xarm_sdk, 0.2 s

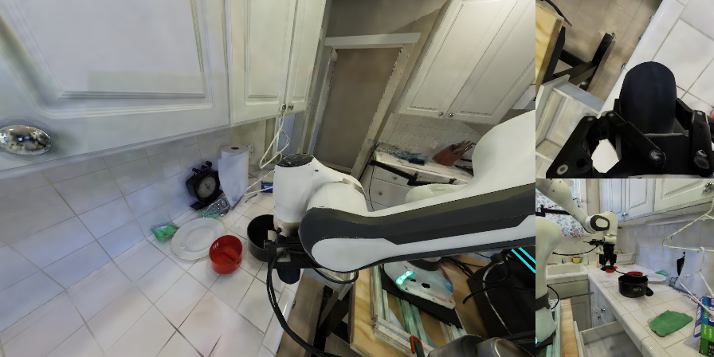R 365 290 132, -11 -4 -99, 85 51 -11, 70. Camera 321 561 584, 39 -76 -51, -87 -49 7
arm.set_servo_cartesian([364.9, 289.6, 132.1, -173.7, -1.3, 120.7])
arm.set_gripper_position(677)

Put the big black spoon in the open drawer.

arm.set_servo_cartesian([328.9, 275.0, 120.2, -171.4, -0.9, 115.7])
arm.set_gripper_position(288)
